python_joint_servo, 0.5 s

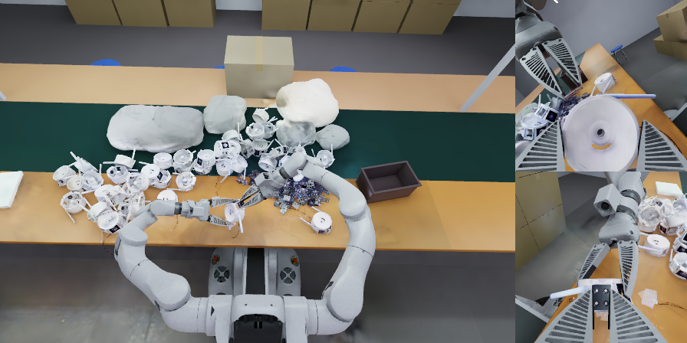R joints 14 -28 -124 -66 68 15 65, 503 65 208, -26 71 -65, 92 39 6, 21. L joints 12 56 124 -57 -57 -71 -46, 483 119 146, 9 -95 -30, -87 7 -49, 107. Camera -92 16 1373, 55 -1 -83, 1 -100 2
right.servo_j([0.241, -0.495, -2.166, -1.157, 1.181, 0.262, 1.140])
right.gripper.move(0.021)
left.servo_j([0.217, 0.974, 2.166, -1.001, -1.000, -1.237, -0.794])
left.gripper.move(0.107)

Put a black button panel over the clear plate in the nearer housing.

right.servo_j([0.175, -0.474, -2.138, -1.067, 1.204, 0.325, 1.191])
right.gripper.move(0.017)
left.gripper.move(0.068)
